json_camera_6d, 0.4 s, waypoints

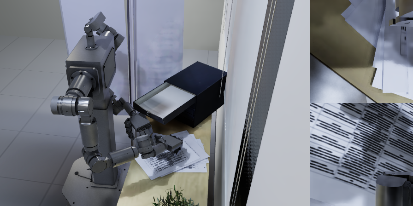R 66 289 1926, -25 76 60, -90 5 -43, 96, tips -59 -42 149, -90 -150 147, -68 -173 144, -6 -90 64. L -88 230 2052, -11 84 52, 83 37 -42, 94, tips -60 62 142, -80 167 130, -59 194 128, -11 105 32. Camera 1374, 0 -83 -56
{"right": {"position": [0.066, 0.289, 1.926], "rotation": [0.351, 0.649, -0.675, -0.904, 0.046, -0.425], "gripper": 0.096, "thumb": [-0.059, -0.042, 0.149], "index": [-0.090, -0.150, 0.147], "middle": [-0.068, -0.173, 0.144], "ring": [-0.006, -0.090, 0.064]}, "left": {"position": [-0.088, 0.230, 2.052], "rotation": [0.545, -0.391, 0.742, 0.831, 0.366, -0.418], "gripper": 0.094, "thumb": [-0.060, 0.062, 0.142], "index": [-0.080, 0.167, 0.130], "middle": [-0.059, 0.194, 0.128], "ring": [-0.011, 0.105, 0.032]}}

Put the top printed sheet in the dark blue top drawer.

{"right": {"position": [0.046, 0.296, 1.919], "rotation": [0.353, 0.643, -0.680, -0.901, 0.036, -0.433], "gripper": 0.096, "thumb": [-0.059, -0.042, 0.149], "index": [-0.089, -0.150, 0.147], "middle": [-0.067, -0.173, 0.144], "ring": [-0.006, -0.090, 0.064]}, "left": {"position": [-0.089, 0.230, 2.051], "rotation": [0.545, -0.390, 0.742, 0.831, 0.366, -0.418], "gripper": 0.096, "thumb": [-0.060, 0.062, 0.142], "index": [-0.080, 0.167, 0.130], "middle": [-0.059, 0.194, 0.128], "ring": [-0.011, 0.105, 0.032]}}
